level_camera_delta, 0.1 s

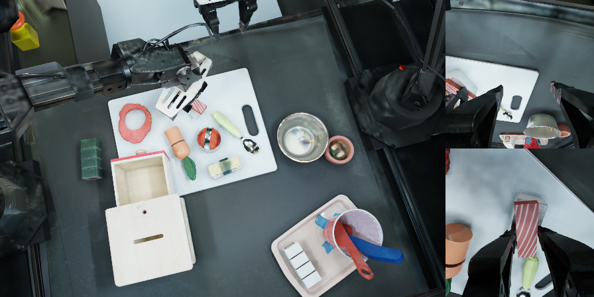R -69 727 284, 0 100 6, 56 -5 82, 24. L 23 675 433, 4 96 -29, 89 10 43, 55. Camera 769, 1 97 22, 100 -1 0

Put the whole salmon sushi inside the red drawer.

R501494500500500499493 L500500500500500500501
